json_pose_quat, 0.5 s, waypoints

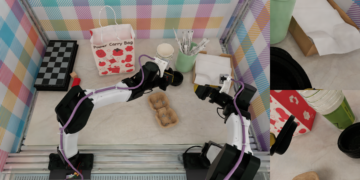R 286 -290 197, 75 60 -27, 36 -72 -60, 93. L 346 -156 195, 50 -77 -40, -68 -64 36, 0. Camera -171 2 949, 51 1 -86, 0 -100 -1
{"right": {"position": [0.286, -0.290, 0.197], "rotation": [0.377, -0.796, -0.001, -0.473], "gripper": 0.093}, "left": {"position": [0.346, -0.156, 0.195], "rotation": [0.351, 0.802, -0.243, 0.419], "gripper": 0.000}}

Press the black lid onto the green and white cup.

{"right": {"position": [0.297, -0.266, 0.219], "rotation": [0.483, -0.788, 0.131, -0.358]}, "left": {"position": [0.333, -0.144, 0.252], "rotation": [0.518, 0.702, -0.065, 0.485]}}
